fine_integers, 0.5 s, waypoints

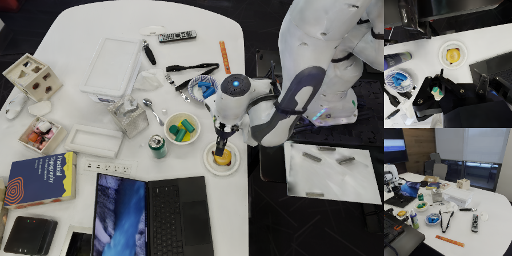R 342 173 162, 0 0 -100, 17 99 0, 86. Camera 416 544 994, 4 -45 -89, -100 -8 0
34171,17310,16160,-2675,-31275,-31,8571

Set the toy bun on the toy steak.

done
